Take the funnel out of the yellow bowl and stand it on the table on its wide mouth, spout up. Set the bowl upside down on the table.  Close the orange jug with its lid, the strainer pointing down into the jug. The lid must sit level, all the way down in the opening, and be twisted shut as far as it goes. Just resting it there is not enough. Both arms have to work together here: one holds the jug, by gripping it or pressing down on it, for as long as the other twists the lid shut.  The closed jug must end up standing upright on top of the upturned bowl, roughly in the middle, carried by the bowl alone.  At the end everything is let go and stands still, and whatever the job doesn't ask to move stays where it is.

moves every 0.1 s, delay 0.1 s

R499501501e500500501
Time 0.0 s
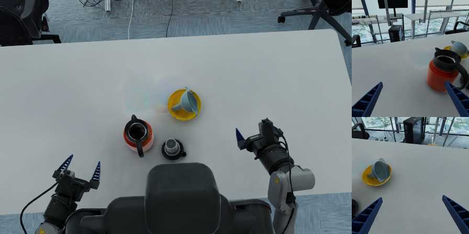C572 R572782333473556579595501531101e582771221 L421786302525526593597497475101e436752182

R496504504499499503500e501502505
R491509509498498506500e502503511
R486513515497497509500e502505518
R481516519496495511500e503506523
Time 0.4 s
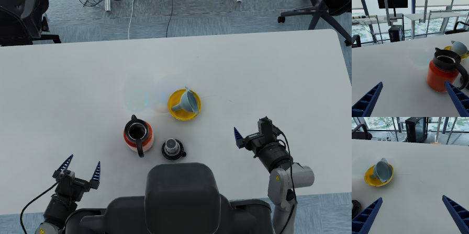C572 R569785335469556577594507533101e582772223 L421786302525526593597497475101e436752182

R476518522495494513500e503506528
R472519524494493514500e503506532
R467520525493493515500e502505535
R464520526492492515500e502503538
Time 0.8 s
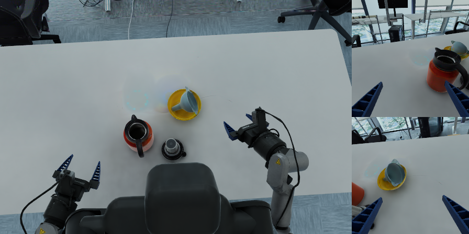C572 R557794344450555567587531539101e583774237 L421786302525526593597497475101e436752182

R460519525491491515500e501501541
R459517525491491514500e500499543
R459516523490492513500e500496543
R461515522489492512500e499493544
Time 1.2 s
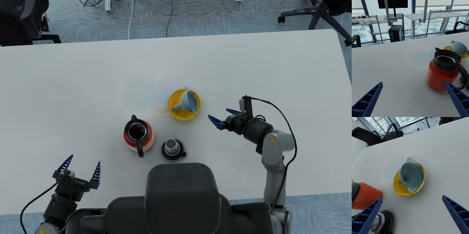C572 R543801352434552554575551542101e582774250 L421786302525526593597497475101e436752182

R464513520488492510500e498490545
R468511518488493509500e497488543
R472508517489494507500e497486540
R477508516490496506500e496484538
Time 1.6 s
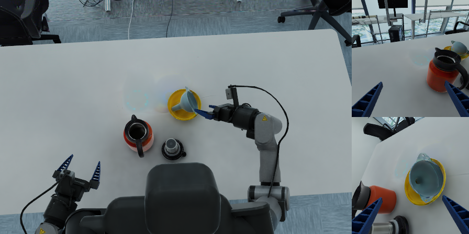C572 R528808359421549536561570538101e581770269 L421786302525526593597497475101e436752182

R481505515490497504500e496483535
R487505513490498503500e495483532
R491502513492498502500e495482529
R494502512493499501500e496483525
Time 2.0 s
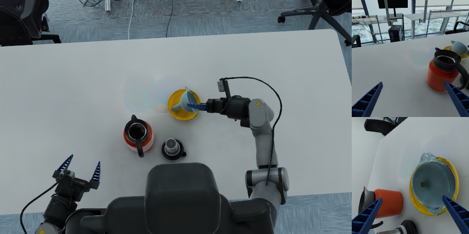C572 R522810364418550528556577530101e579764280 L421786302525526593597497475101e436752182

R497500511494500501500e496485520
R499499509495501500500e497488515
R500499506497501500500e498491510
R500499504e499494507
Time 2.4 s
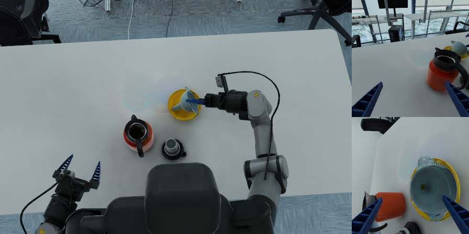C572 R521810367417551524556580523101e577759288 L421786302525526593597497475101e436752182

R501500502e499497504
hold
hold
hold
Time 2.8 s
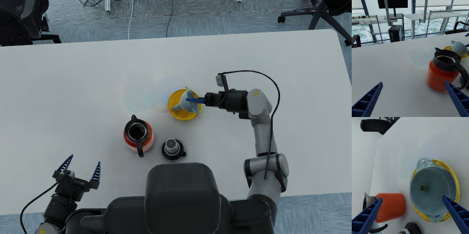C572 R521810368417551524556580523101e577758289 L421786302525526593597497475101e435752182

hold
R495501501500500500460 L504500504499501498460
R491504502499500501460 L508499508497503496460
R489505503499500501460 L510498510497504496468e472494503
R489505503500500501463 L510498511498504496487e471494504
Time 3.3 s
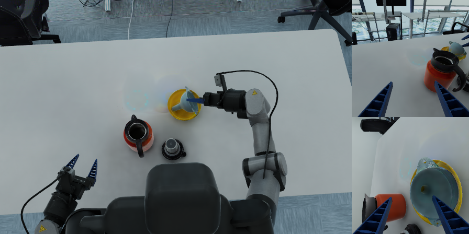C572 R518812368417551524555580522056e575758290 L423786304529528592596492472060e430751183

R489505503500500500475 L511499510497504495500
R489506503500500500490 L510499510497504495500
R489506503 L510499510497504496500
R489506503 L510499510497504496500
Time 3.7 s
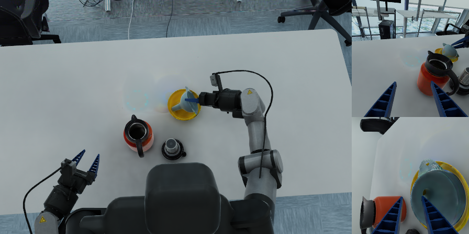C572 R515813369417550524555580523031e573758291 L427786308535529589594485468056e421750185

R493504502 L510499510498504496500
R497501501 L509500510498503495500
R499500500500500500470 L509500510497503495500
R499500500500500500470 L509499511497504496500
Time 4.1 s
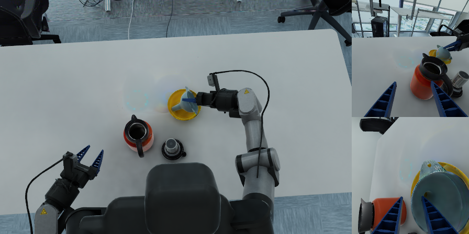C572 R513815370417550524555580523017e570757293 L431785312542530586590475465056e413750190

R499500500500500500484 L509499511497504496500
L509499510497503496500
R500495500 L509500510497503496500
R500490500 L509500510497504495500
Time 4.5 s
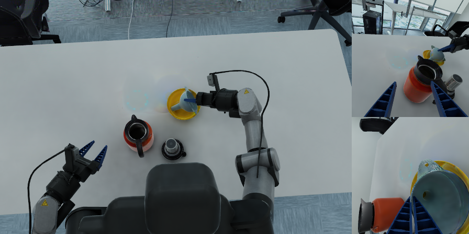C572 R512814370417550524555580522002e571757292 L434785316547531583587469462056e407751194

R502488499 L509499510497504495500
R502489498 L510499510497504496500
R501489498 L510499510497504496500
R500489498500500501499 L510500510497504495500
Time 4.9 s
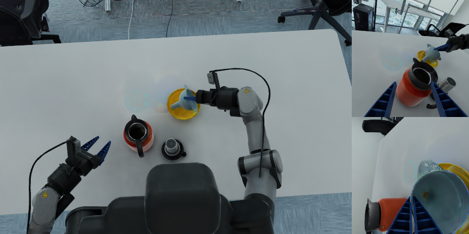C572 R512808370417550524555581522002e573758291 L438785320554531578582461459056e401752202

R499489498500500503499 L510499510497503495500
R498489497499501504499e508500496 L509499510497503495500
R497489496499501505499e508502494 L509499510498504496500
R496492495500501505499 L509499510497504496500
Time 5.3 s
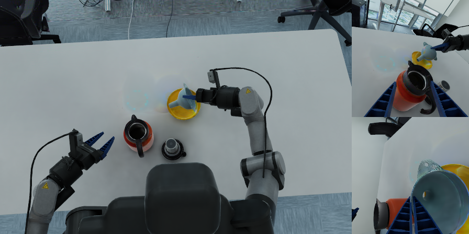C572 R511804369415546524551583522002e575759290 L441784324559530575578454457056e398753208

R495492495499501506499 L510499510497504495500
R494490495499501506499 L510499510497504495500
R494490495500501507499 L509499511497503495500
R494490495500502507499 L509499511497503495500
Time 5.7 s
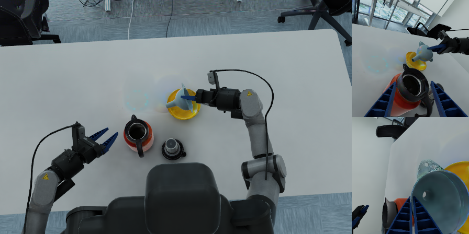C572 R508799367411538525543588521002e576761287 L445784328566529570571446455056e395756216

R494491495499502507499 L510499510497504495500
R493490495499501507499 L510499510497504496500
R493491495499501508499 L509499510497503496500
R493491495500502508499 L509499510497503495500
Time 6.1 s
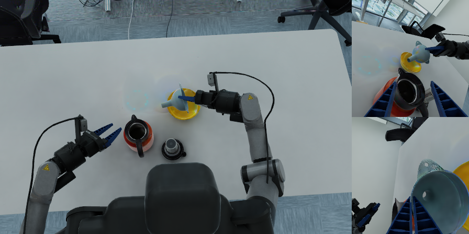C572 R505795366408529526534592519002e575764284 L449783332571527565565439454056e394758223

R493492495500502507499 L510499510497504495500
R493491495499501507499 L510499510497504495500
R493490495499501508499 L510498510497503495500
R494490495499502508499 L509498510497503495500
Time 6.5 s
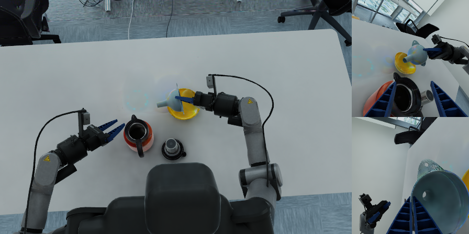C572 R502792364406521528527595518002e574766281 L452783336575525561559434454056e393759230

R494491494500502507499 L510499510497504495500
R494491495500502507499 L510499511497504495500
R493491495499501508499 L510498510497503495500
R493491495499501508499 L510498510497503495500
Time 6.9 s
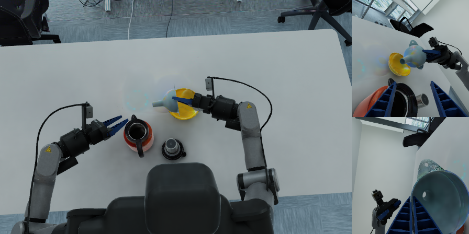C572 R499788362405511530517597516002e572769278 L456783340580522556552428454056e394761237

R494491495499502507499 L510499510497504495500
R494491495500502507499 L509499510497503495500
R497494497500501505499 L506499507498502497500
R497495497499501504499 L506499505498502497500
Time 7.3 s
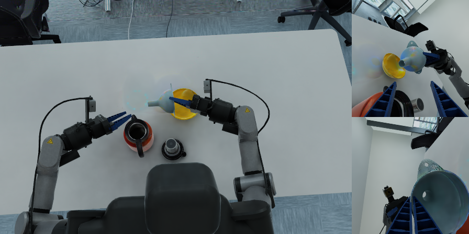C572 R497784360405502532507599515002e570772275 L459782344584519552545423455056e396763245

R496494497499501505499 L506499506498502497500
R496495497500501505499 L506499506498502497500
R497495498500501504499 L506499506498502497500
R497495497499501504499e503501496 L506499506498502497500
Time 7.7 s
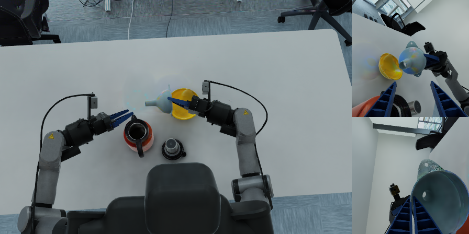C572 R495781359406497533501599515002e568773273 L461782346586516549541420456056e398763249

R497494497500501504499e504501496 L506499506498502497500
R498499496500500503499 L505499505499502497500
R498498497499501503499 L505499504499502498500
R498498498499501503499 L504499504499501498500
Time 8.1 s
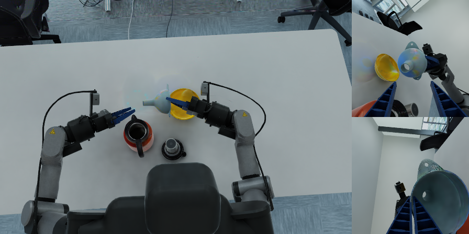C572 R494779358406492534496599514002e568773272 L463782348587514546537418457056e399764253

R498497498 L504499503499501498500
R499497499500500503499 L504500503498501498500
R499497499 L503499503
R499498499499501502499e504500498 L503499503499502498500
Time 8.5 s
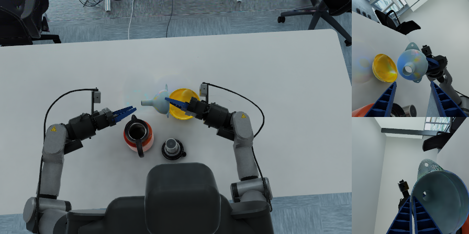C572 R493778357407489534494599514002e568774271 L464782350588513546534416458056e400764255

R499498499e506499498 L503500502
R499501497500500501499 L503500502
R499499498 L503500502499501499500
R499498498500500503499 L503500503
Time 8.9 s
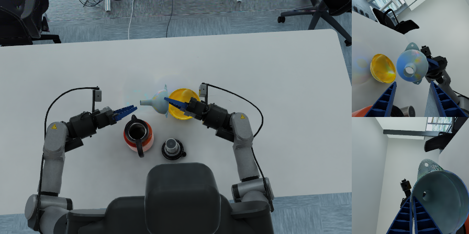C572 R492777357407487535491599514002e568774270 L465782351589512544532415458056e401764257

R499497498500501503499 L503499503499501498500
R499498499 L503499502
R499498499499500502499e504500499 L503499503499501498500
R498498498499500503499e504499499 L504499503
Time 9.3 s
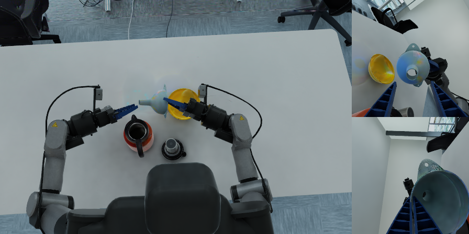C572 R491776356408484535488598514002e568775269 L466782352590511543530414459056e402764259

L503500502
hold
hold
hold
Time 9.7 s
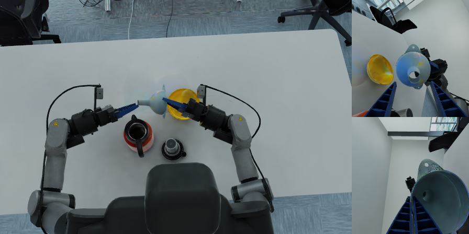C572 R491776356408482535486598513002e568774269 L467781352590510542529414459056e404765261

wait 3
L504501502503501498500
L507502505507501496500
L509501506506500496500
L508500506504500497500
L509499506502500498500
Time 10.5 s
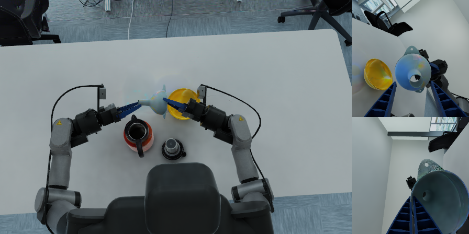C572 R491776356408482535486598513002e569774269 L470783354591503542525416451056e408767263

L509499506501500498500
L509500504
Re506498501 L508500503
Re507498501 L507500503
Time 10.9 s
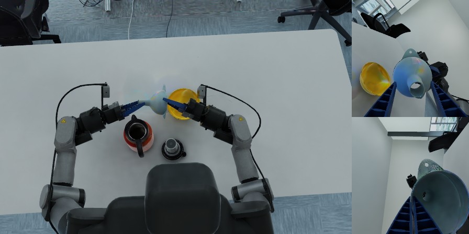C572 R491775356408482536486598513002e569774269 L473782356591501542524416451056e410767265

L506500503
R500498501 L504500502500500500460
R500498501 L501500501500500500460
L500500500500500500468
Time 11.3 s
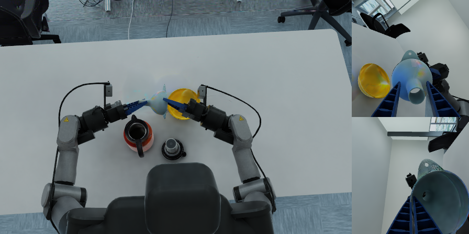C572 R491776356408483535487598513002e570774270 L475782357591501541523416450033e411768266

L499501500500499500485
L499501500500499500485
L499501500500500500485
R500500500500500500529
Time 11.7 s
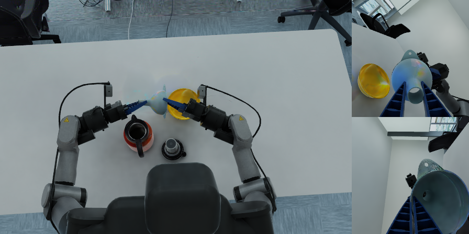C572 R491776356408483535487598513002e570774270 L475782357591501542523416450024e411768266

R500499500500500500529
R500500500500500499520
hold
hold
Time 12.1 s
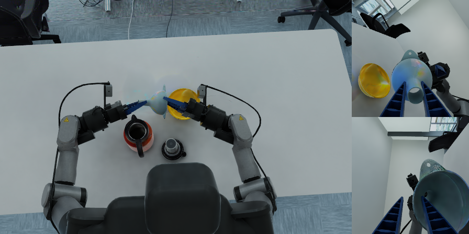C572 R491775356408483535487598513030e571774270 L475782357591501542523416450024e411768266

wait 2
R505502498 L496499502
R510503496 L491498504
R514503495 L489499507500500504490
R514502495 L490501508500500507490
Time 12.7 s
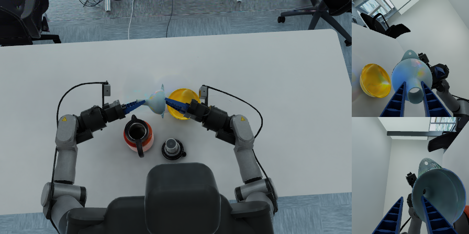C572 R493776355408483535487598513030e572774269 L473782357591502541524417450024e410767267

R512505496503499498500 L493505509500500511490
R511507496506497495500 L496507509500500513490
R510509499510495492500 L497506509500501514490
R508510501513494489500 L497507509500501514490
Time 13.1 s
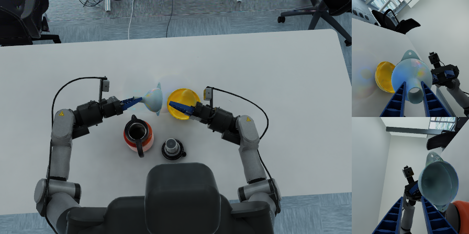C572 R498779353405486529493597522030e574772271 L469785361589519541539422452024e406762270

R507511502513493488500 L497507510500501515490
R506510501513493489500 L497508509500501515490
R506511501513493489500 L497507509500501514490
R506511501513493488500 L498508508500501514490
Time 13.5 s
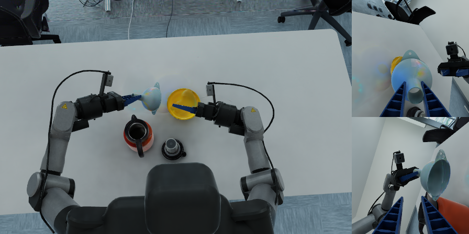C572 R501784352402497518505591541030e576767279 L467789365583537541554431452024e403756274

R507511501513493488500 L498508508501501514490
R506510500514492488500 L498508508501501514490
R506511500513492488500 L497508509500501513490
R506510501513493488500 L498508509500501513490
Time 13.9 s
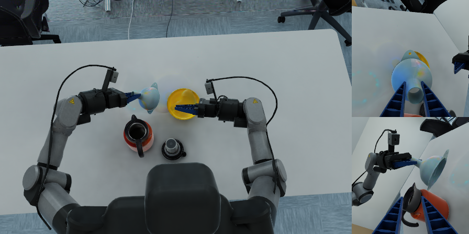C572 R503789352401510509513581557030e577762284 L466793368576551540565441452024e402752278

R507511501514493488500e509484512 L497509508500500513490
R507511500514492489500e509484511 L497509507500500512490
R507513500513492487500 L498509508500501512490
R506512500513493488500 L498510508500501512490
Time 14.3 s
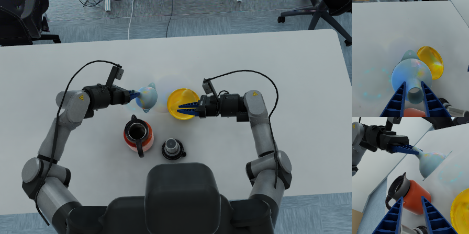C572 R506794352403525502518565574030e579757289 L465797371566565539574453452024e403747282

R506510500514493488500 L498510507500501511490
R506511500513493488500 L498510506500501511490
R506510500513492489500 L497510506500500510490
R506511500514492489500 L498511506500500510490
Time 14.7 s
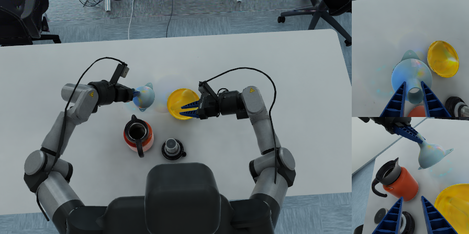C572 R509800352410543498518543588030e582754290 L463801375553575539581467452024e406744288

R506511500514493488500e513490500 L498512506499500510490
R507511499514493488500e514490499 L499510507499501510490
R508512498513492487500 L498510507500501510490
R506511499513492488500 L498511506500500510490
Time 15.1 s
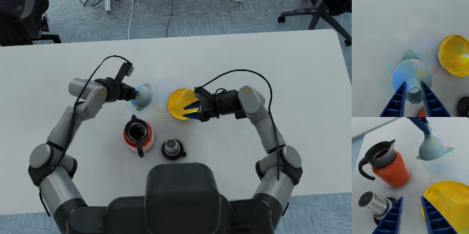C572 R512805352418558500514521597030e586751290 L462806377542582538585479452024e410742292

R506511500514492489500 L498512505499500510490
R506511499514492489500 L498511506500501510490
R507512498513493488500 L498510506500501509490
R506512498513493488500 L498511505499500508490
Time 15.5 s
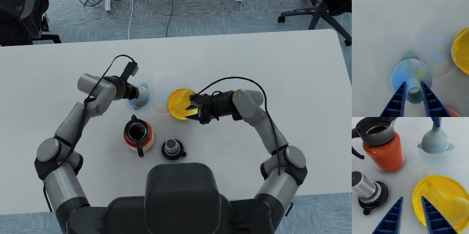C572 R514809352429570505505498600030e589749289 L461811380531588537587490451024e415741295

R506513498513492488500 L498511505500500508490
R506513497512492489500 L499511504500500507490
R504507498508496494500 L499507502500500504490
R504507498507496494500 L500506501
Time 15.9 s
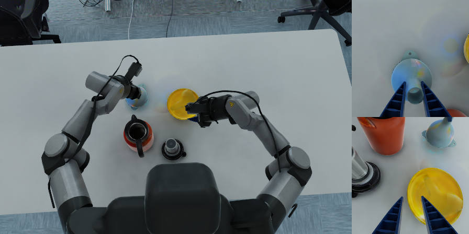C572 R516813352438578511495482598030e591748288 L460815381523590537587497451024e420741298

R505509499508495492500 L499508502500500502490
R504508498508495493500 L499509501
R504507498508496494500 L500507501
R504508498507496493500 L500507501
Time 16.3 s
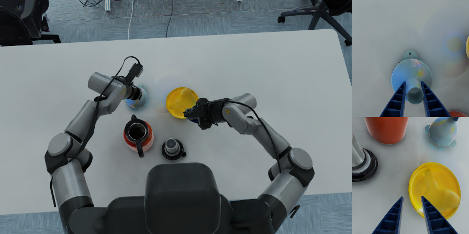C572 R518816353445582517487471595030e593748287 L460817381521591536587499451024e422741298

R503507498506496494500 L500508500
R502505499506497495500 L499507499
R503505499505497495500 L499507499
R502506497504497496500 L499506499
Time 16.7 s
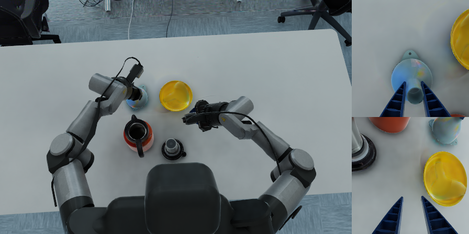C572 R520819353451584522479464591030e594748286 L460820382521591537587499451024e423742298

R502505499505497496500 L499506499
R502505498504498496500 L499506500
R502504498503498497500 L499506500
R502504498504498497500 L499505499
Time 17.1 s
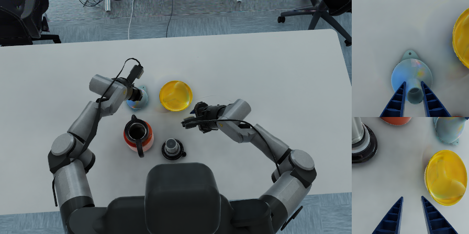C572 R521820353455585526474459587030e595748285 L460821382521591537587499451024e423743298

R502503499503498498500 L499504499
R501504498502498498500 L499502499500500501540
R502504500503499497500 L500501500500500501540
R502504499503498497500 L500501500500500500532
